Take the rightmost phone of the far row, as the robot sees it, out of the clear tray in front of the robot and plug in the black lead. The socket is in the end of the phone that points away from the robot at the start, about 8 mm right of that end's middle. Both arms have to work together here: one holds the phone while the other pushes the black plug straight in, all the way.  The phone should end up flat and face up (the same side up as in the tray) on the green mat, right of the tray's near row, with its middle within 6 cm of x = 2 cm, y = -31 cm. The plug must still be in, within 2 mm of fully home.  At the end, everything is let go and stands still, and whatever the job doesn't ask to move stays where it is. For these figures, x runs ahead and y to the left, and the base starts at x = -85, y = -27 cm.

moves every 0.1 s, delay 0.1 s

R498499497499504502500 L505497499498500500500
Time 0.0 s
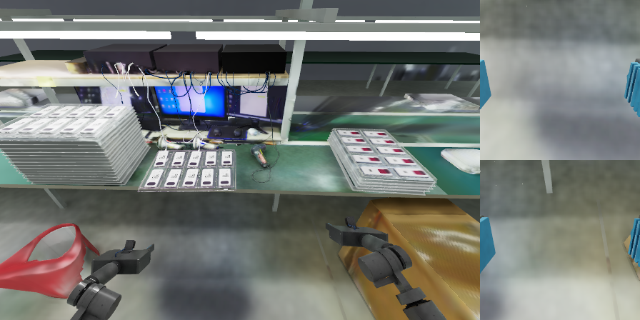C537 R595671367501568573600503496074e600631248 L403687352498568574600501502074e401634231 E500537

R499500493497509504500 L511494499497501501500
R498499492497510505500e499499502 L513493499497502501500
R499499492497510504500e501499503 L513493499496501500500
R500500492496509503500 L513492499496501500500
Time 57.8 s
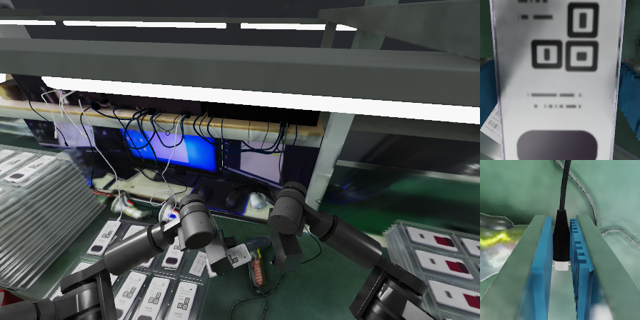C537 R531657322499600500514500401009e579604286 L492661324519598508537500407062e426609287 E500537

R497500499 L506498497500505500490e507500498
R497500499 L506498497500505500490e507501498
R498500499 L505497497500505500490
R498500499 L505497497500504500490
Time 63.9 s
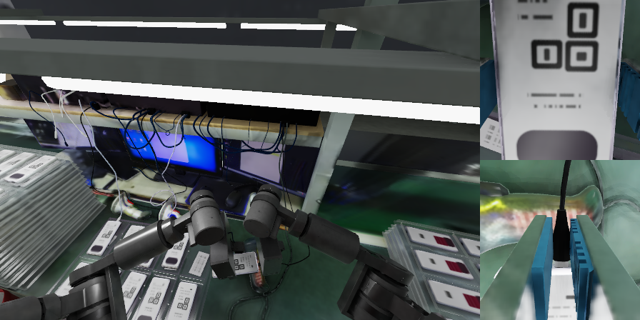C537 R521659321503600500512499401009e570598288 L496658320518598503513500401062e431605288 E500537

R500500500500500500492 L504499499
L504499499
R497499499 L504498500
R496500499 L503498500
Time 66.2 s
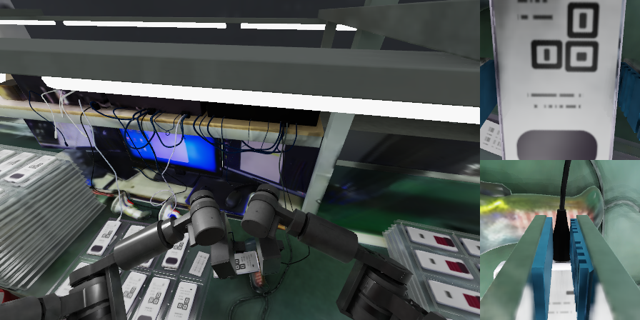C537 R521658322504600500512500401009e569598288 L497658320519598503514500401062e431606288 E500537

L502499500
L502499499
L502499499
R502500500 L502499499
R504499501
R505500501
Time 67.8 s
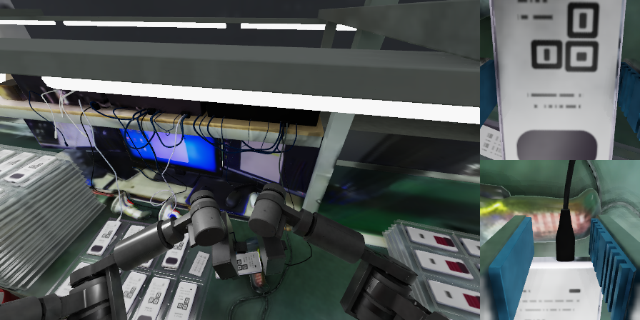C537 R522658321502600500513500401030e572599288 L499658319521598503513500401062e431606288 E500537

R503488500 L498502498500496500490
R505488500 L496503496500491500490
R504492500 L497502496500494500490
R506494500 L498503496500495500490
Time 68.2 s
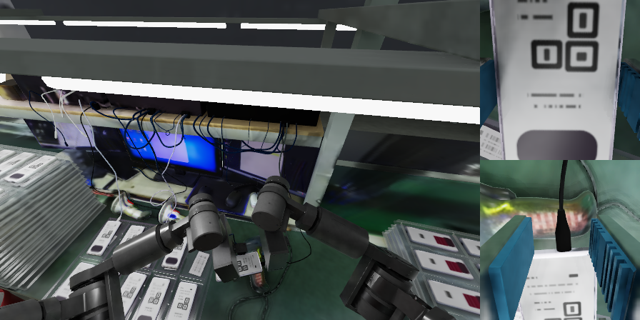C537 R523652321502600500513500401030e573597290 L499658318521598504520499402062e431607286 E500537

R510493501 L497503495500492500490
R512492501 L496504495500490500490
R510493500 L496503496500492500490
R511493500 L496503495500492500490
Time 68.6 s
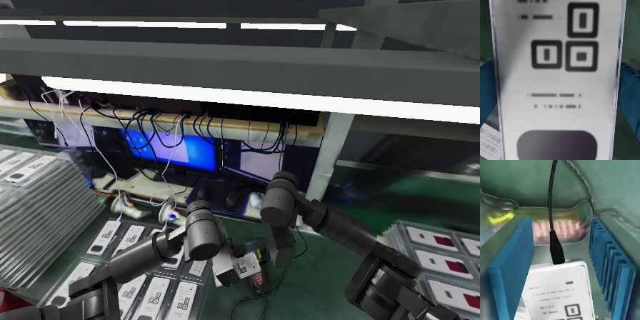C537 R527649321502600500513500401030e576597290 L498659316520598506531499405062e430611284 E500537

R512492500 L496504494500491500490e503511488
R512492501 L495504494500491500490e503511488
R510493501 L497503495500492500490
R510493500 L496504494500489500490
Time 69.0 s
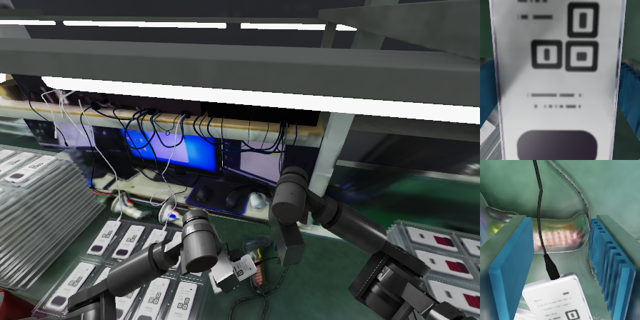C537 R532646322502600500513500401030e579597291 L495661314519598509544499410062e430615280 E500537

R512492500 L493506491500485500490
R508494500 L495504494500490500490
R503498500e497503498 L495505493500490500490
Re495504497 L494506491500485500490
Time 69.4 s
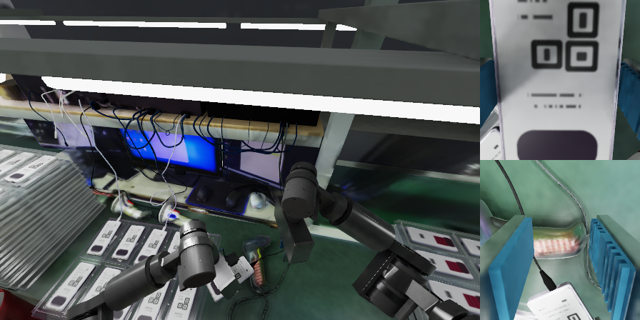C537 R536643322502600500512500401030e581597292 L493663311517598512559499419062e431618276 E500537

L496504493500491501490
L496504494500490500490
L494505492500485500490
L495504494500491500490
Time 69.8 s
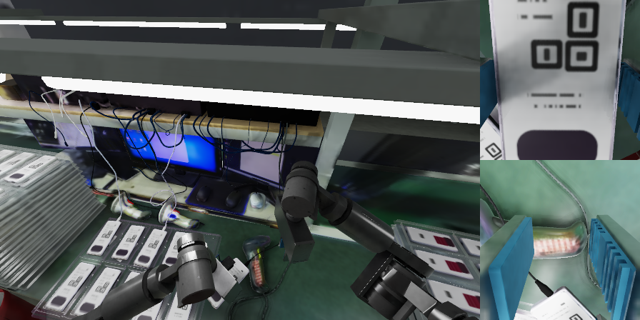C537 R536643322502600500512500401030e580597291 L491665308514598515573500432062e431621271 E500537

L496504494500490500490e506508485
L494505491500485500490e507509480
L496504493500490500490
L495504494500490500490
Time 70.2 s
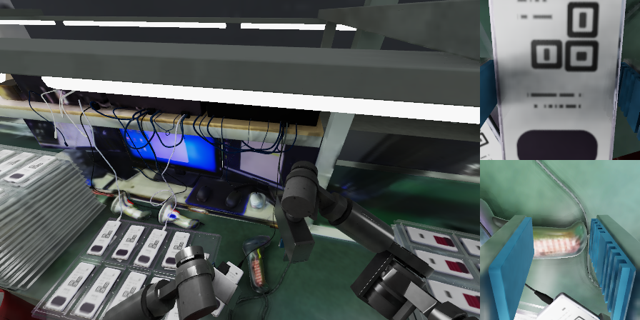C537 R536643322502600500512500401030e580597291 L489667305511598517584500446062e433625265 E500537

L493505491500485500490
L496504493500491500490
L496504494500491500490
L494505492500485500490
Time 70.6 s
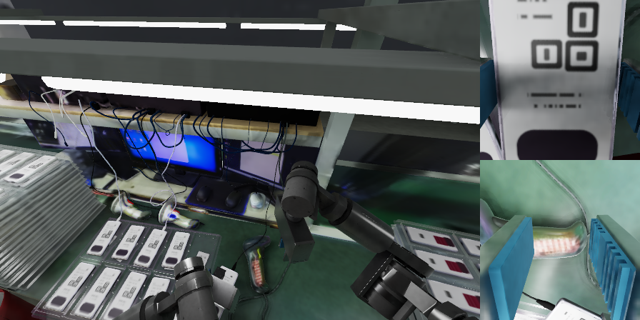C537 R536643322502600500513500401030e580597291 L486669302508598519592500460062e433627260 E500537

L496504494500490500490
L498506496500495500490
L497509496500494500490
L497510496500494500490
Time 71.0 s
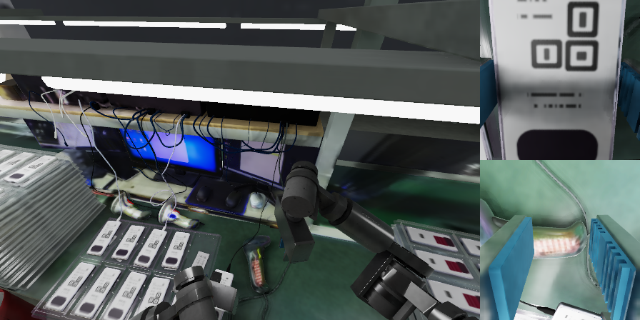C537 R536643322502600500513500401030e580597291 L485671300506598520596499473062e434628256 E500537

L498509497500495500490
L498508497500495500490e503503489
L498507497500496500490e504502489
L499504498
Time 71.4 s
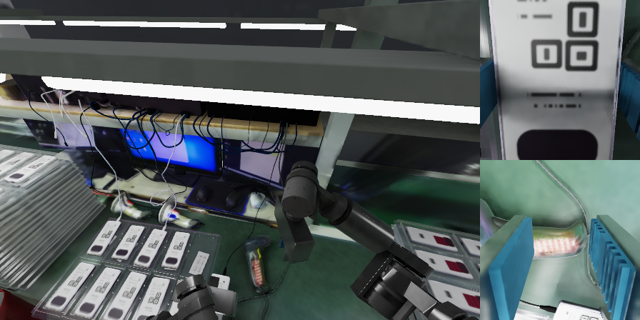C537 R536643322502600500513500401030e580597291 L484675299504598520598500481062e434630253 E500537

Re496502498 L500504499
Re496502498 L500505500
L499505500500499500490
L499505500
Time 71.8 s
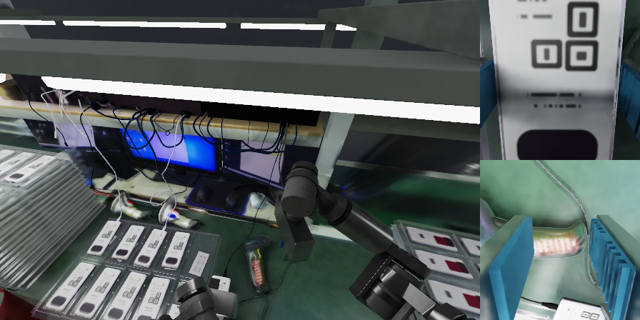C537 R536643322502600501513500401030e580598291 L484676299504598520598499482062e434630251 E500537

L500505500
L500504500
L500503500
L500503500
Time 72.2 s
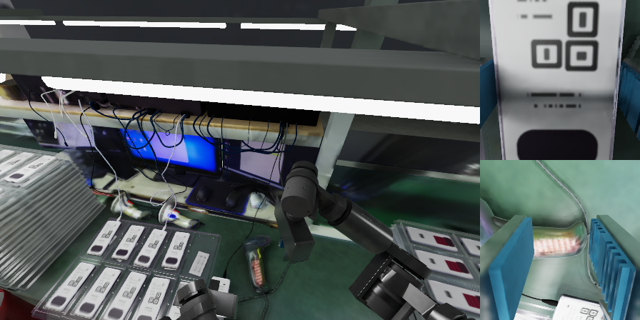C537 R536643322502600500512500401030e580598291 L484678298504598520598499483062e433631250 E500537

L500503500
L500503500e503500495
L500503500e504500494
L500503500
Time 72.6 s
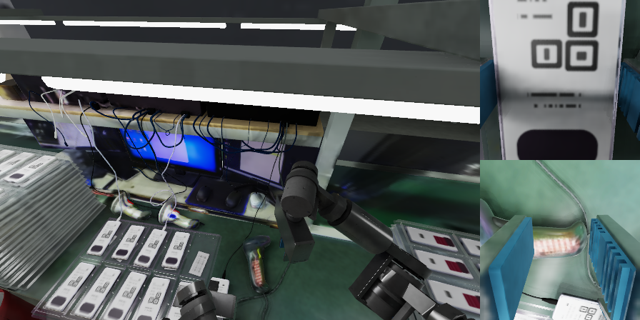C537 R536643322502600500513500401030e580598291 L484680299504598520599500483062e433631249 E500537

L500503500
L500503500
L500504500
L500504500
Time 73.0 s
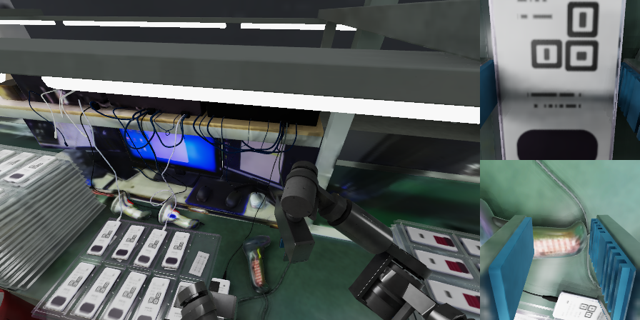C537 R536643322502600500513500401030e580598291 L484681299504598520599499483062e434631248 E500537

L500502500
hold
hold
hold
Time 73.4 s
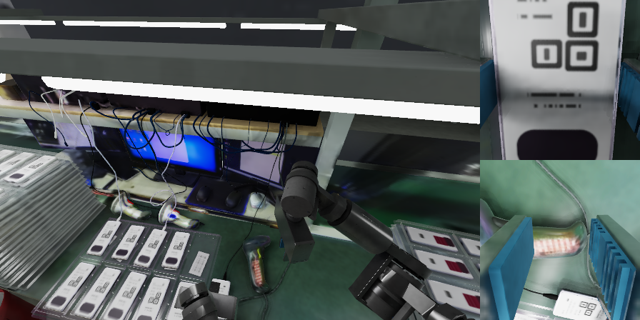C537 R536643322502600500513500401030e580598291 L484682298504598520599499483062e433631248 E500537

hold
L499501500
L499502500499500501490
L499503500
L500503500
L500503500
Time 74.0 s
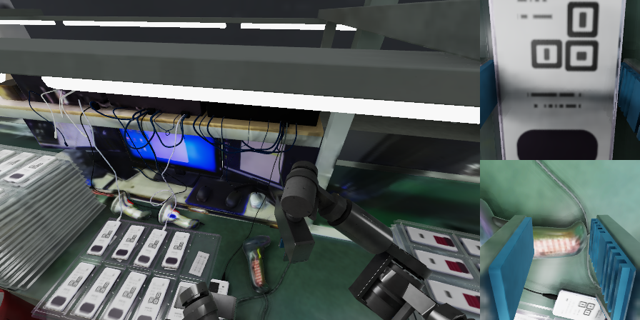C537 R536643322502600500513500401030e580598291 L483683299503598520599501483062e433631248 E500537

L500503500
L500503499
L500504499
L500503500
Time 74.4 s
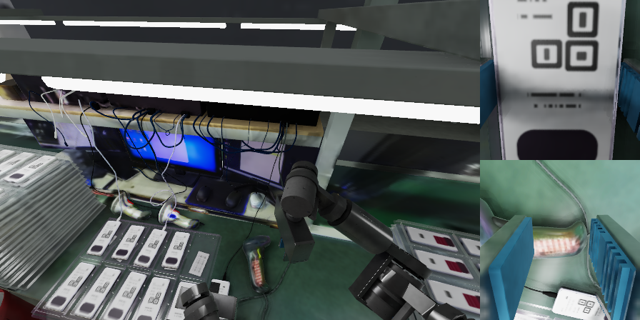C537 R536643322502600500513500401030e580598291 L484684299503598520599500483062e433631248 E500537

L499502500
L499502500
L500502500
L500503500
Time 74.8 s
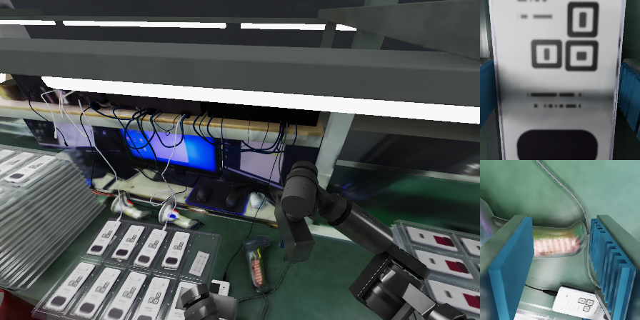C537 R536643322502600500513500401030e580598291 L484685299503598520599500483062e433631248 E500537

L500503500
L500502500
L500502500
L500503500
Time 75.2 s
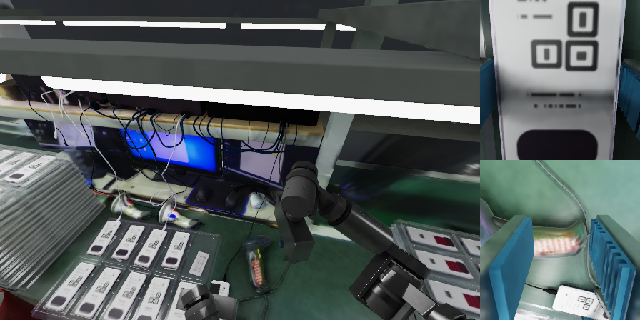C537 R536643322502600500513500401030e580598291 L484686299503598520599500483062e433631248 E500537

L500500500
L500500500
L500500500
L500499499
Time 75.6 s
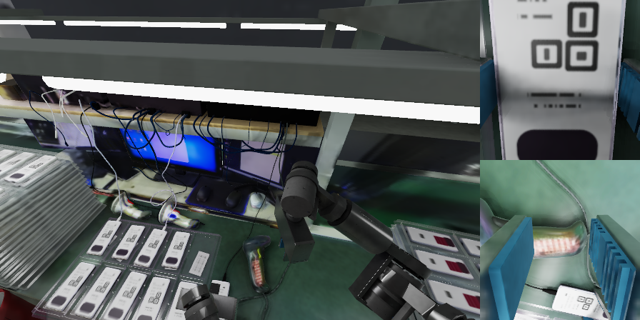C537 R536643322502600500513500401030e580598291 L484686299503598520599500484062e433631248 E500537

L499498499
hold
hold
hold
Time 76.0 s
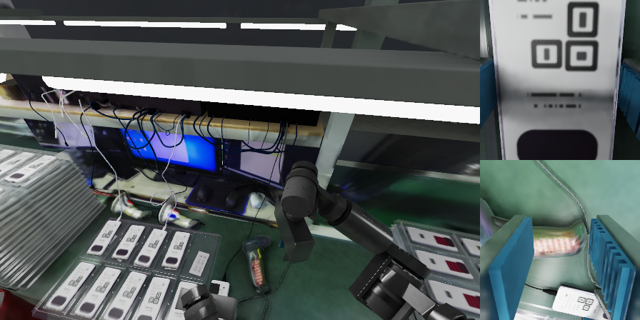C537 R536643322502600500513500401030e580598291 L484685299503598520599500483062e433631248 E500537

hold
L500500500500499500514
L500500500500499500508
hold
hold
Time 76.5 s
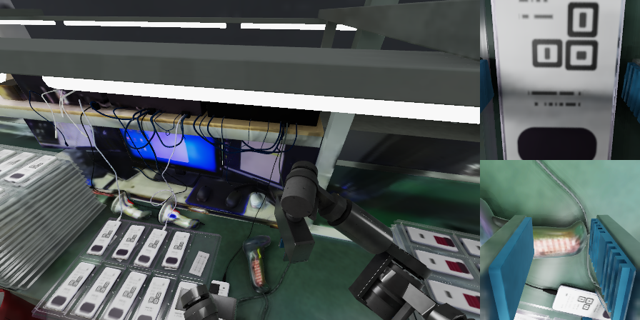C537 R536643322502600500513500401030e580598291 L484685299503598520599500484071e433631248 E500537

hold
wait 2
L500492500
L501485500
L501473502
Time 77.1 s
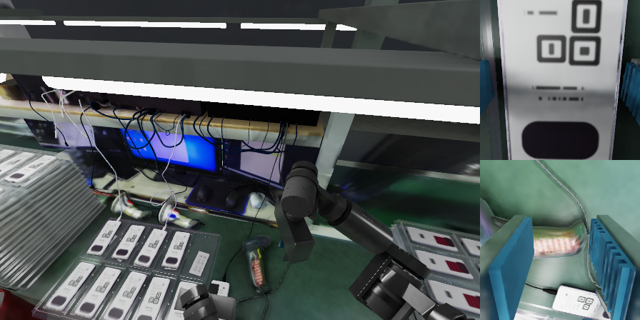C537 R536643322502600500513500401030e580598291 L483684298503598520599501484070e433631248 E500537

L501462504
L502456509
L503454513
L502472509
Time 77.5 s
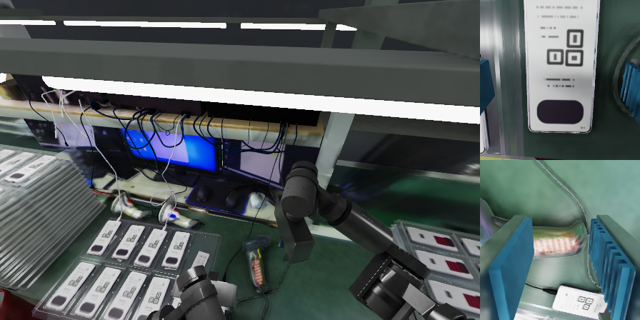C537 R536643322502600500513500401030e580598291 L484668301502598520599501484070e439628253 E500537

L501492503
hold
hold
hold
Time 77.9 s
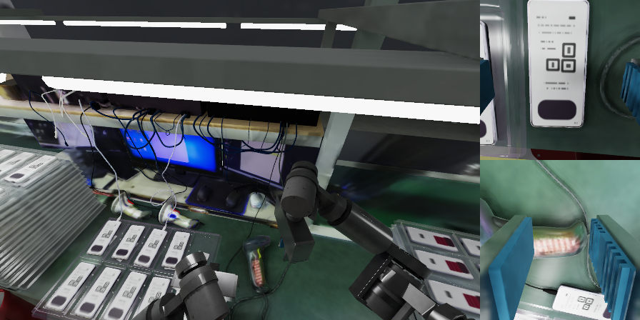C537 R536643322502600500513500401030e580598291 L485663303503598520599500484070e442626256 E500537

hold
hold
hold
hold
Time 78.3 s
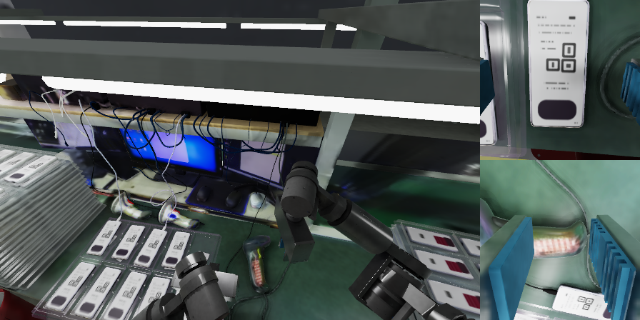C537 R536643322502600500513500401030e580598291 L485663303503598520599500484070e442626256 E500537

hold
hold
hold
hold
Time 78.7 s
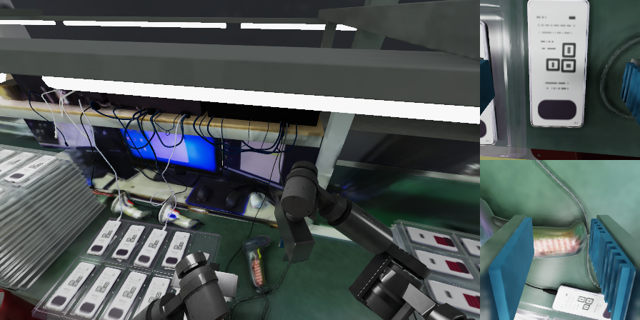C537 R536643322502600500513500401030e580598291 L485663303503598520599500484070e442626256 E500537

hold
hold
hold
hold
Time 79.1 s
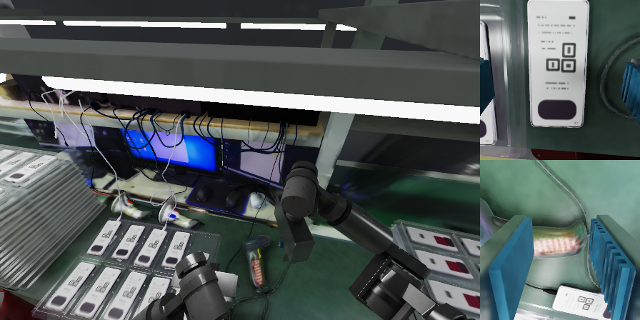C537 R536643322502600500513500401030e580598291 L485663303503598520599500484070e442626256 E500537

done
